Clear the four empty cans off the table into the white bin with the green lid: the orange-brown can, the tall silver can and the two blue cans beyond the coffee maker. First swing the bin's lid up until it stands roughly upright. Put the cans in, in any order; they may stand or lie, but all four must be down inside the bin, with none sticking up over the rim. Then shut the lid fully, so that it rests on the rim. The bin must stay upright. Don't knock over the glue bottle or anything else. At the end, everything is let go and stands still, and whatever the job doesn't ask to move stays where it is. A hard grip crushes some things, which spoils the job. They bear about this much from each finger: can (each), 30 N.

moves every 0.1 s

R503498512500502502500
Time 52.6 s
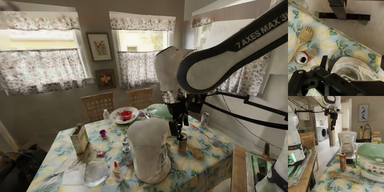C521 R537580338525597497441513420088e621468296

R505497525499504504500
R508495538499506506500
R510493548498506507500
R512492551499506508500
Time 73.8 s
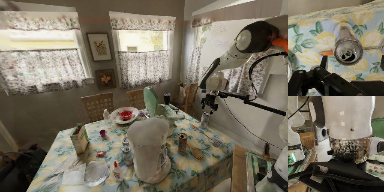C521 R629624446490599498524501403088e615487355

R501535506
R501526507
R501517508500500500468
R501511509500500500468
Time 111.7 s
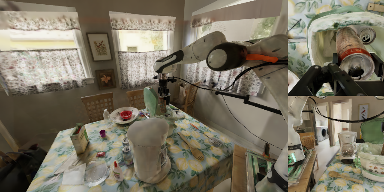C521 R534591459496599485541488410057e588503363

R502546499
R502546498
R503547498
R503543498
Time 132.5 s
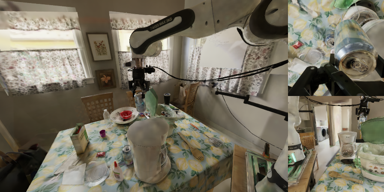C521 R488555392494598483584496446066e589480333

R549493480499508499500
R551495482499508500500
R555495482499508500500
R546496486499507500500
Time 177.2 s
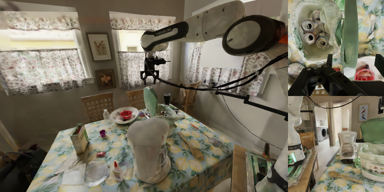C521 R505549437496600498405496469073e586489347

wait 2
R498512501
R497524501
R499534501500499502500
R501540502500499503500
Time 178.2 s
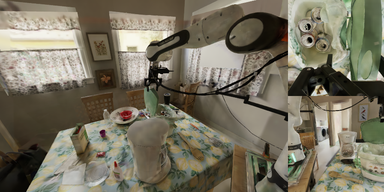C521 R512564440489599496406488469073e591487348

R538503508496499514500
R536506507496499515500
R533510506496499516500
R528510506496499516500
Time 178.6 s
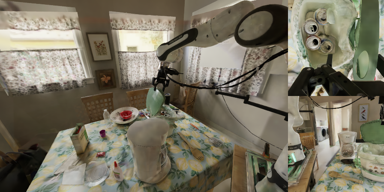C521 R524566444476597491408474470073e598483347

R529516508496499517500
R529519509496499518500
R524519509496499517500
R523522510496499518500
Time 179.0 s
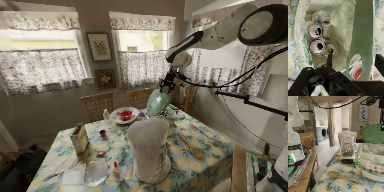C521 R535573446462591485413459472073e604483348

R521525511496499519500
R516524513497499518500
R514531515497500519500
R511535516496500520500
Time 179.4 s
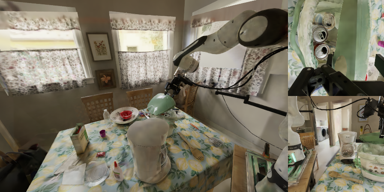C521 R543581447448583481421444475073e608485352

R508533515497500519500
R506536515496499519500
R504538514496499520500
R500530513496499518500
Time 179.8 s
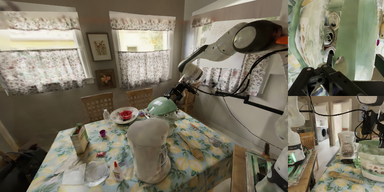C521 R548593448436573478430432478073e612490359

R498530512496499518500
R496530513496499518500
R494530514497499518500
R493531515497499518500
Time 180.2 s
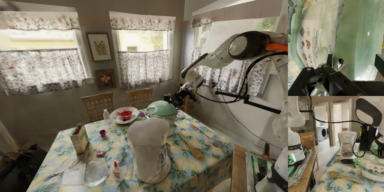C521 R550604448427564475439423482073e615497365

R492527515498499515500
R492523515498499513500
R492518515499499510500
R492515515500499509500
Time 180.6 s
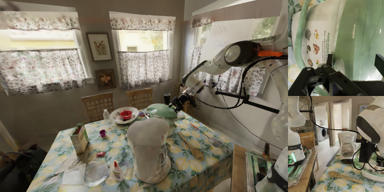C521 R550613448423558473445418484073e617504371

R500504518501499508500
R509493520501499507500
R519479522502500504500
R525470523503500500500
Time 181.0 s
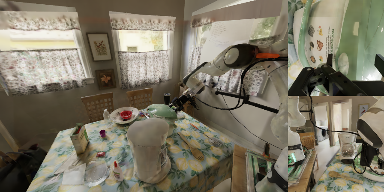C521 R552613451421556473447417484073e619505372

R531459521505499493500
R535450518506498486500
R531450514505498484500
R526454510504499485500
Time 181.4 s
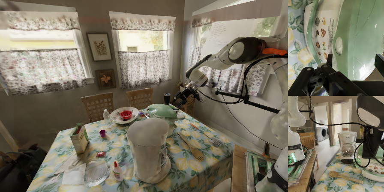C521 R562601456428565477438424478073e620500368

R515470505501499490500
R508486501500499494500
R504498498498499497500
R503503498498499498500
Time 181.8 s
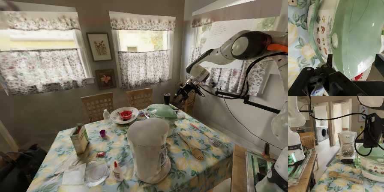C521 R564595457431569479435428477073e619496365

R503503499498499498500
R502501501
R501499502
R500498503
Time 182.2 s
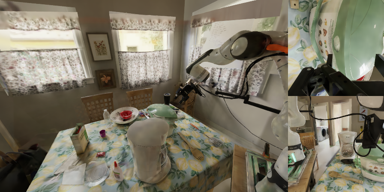C521 R565596456432570477434429477073e618496365

R499498504
R500499504
R500500503
R500502502
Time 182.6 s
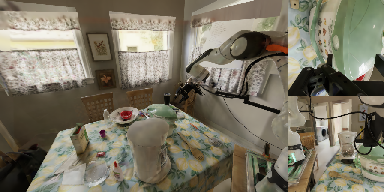C521 R565595457433570477433429477073e618496365

R500503502
R499503501
R499502501
hold
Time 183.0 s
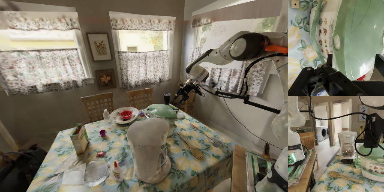C521 R565596457433570477433429478073e618496365

hold
hold
hold
hold
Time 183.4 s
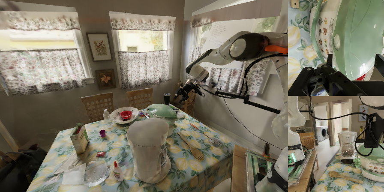C521 R565596457433570477433429477073e618496365

hold
hold
hold
hold
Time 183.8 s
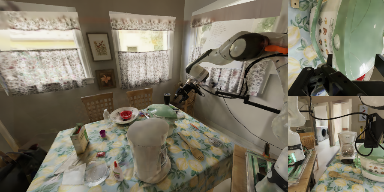C521 R565596457433570477433429477073e618496365

hold
hold
hold
hold
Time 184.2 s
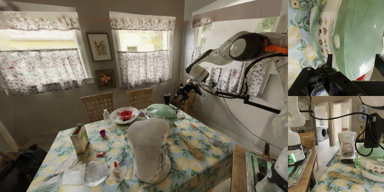C521 R565596457433570477433429477073e618496365

done
